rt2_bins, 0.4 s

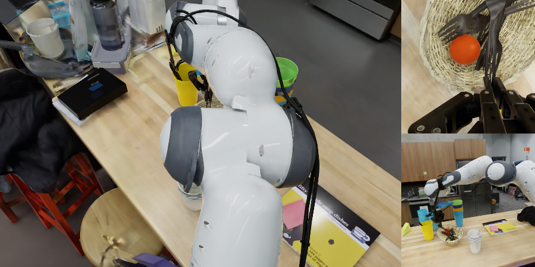R 502 -483 86, -4 16 -99, 60 79 11, 10. Camera -12 23 813, 46 -42 -78, -69 -73 -1

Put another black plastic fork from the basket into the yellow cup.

0 131 139 182 90 92 145 255
